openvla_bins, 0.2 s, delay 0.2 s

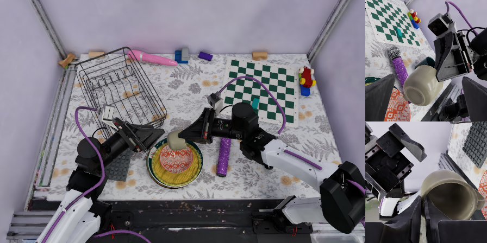R 1 37 827, -96 -13 25, 18 37 91, 6. L -87 22 804, 72 -64 29, 44 9 -90, 85. Camera 979, 1 -50 -87

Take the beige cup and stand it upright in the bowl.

123 133 130 131 144 119 0 107 124 133 122 111 123 253
